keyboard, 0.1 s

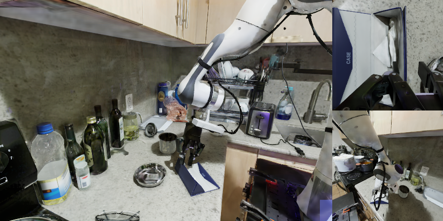R 90 411 566, -22 87 -44, -88 -37 -30, 35. Camera 485, 1 31 95, 100 -2 0

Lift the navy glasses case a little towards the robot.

> a1 f6 s3
